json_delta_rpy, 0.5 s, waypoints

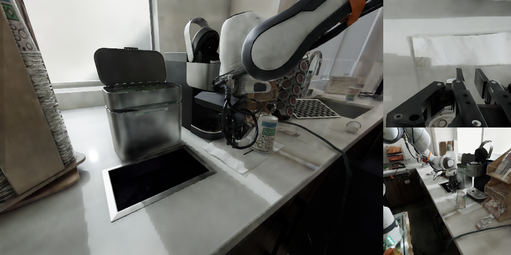R 546 120 59, -5 -11 -99, 100 -1 -5, 22. Camera 265 487 313, 74 -53 -42, -57 -82 3

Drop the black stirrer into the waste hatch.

{"arm": {"position": {"x": -18.2, "y": -41.7, "z": 0.4}, "rotation": {"roll": -1.4, "pitch": -2.1, "yaw": 2.1}}}
